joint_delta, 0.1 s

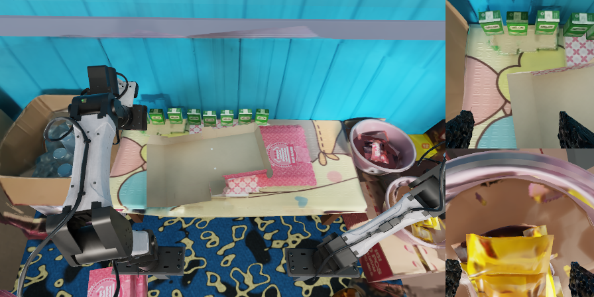R joints -63 128 109 -70 0 -37, 202 -648 69, 1 -1 -100, -44 -90 1, 81. L joints 10 78 82 -59 6 8, 338 305 264, 57 0 -82, 0 -100 0, 64. Camera -147 49 854, 55 -1 -83, 1 -100 1

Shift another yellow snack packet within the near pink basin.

R501501461528499477499 L500500500500500500499
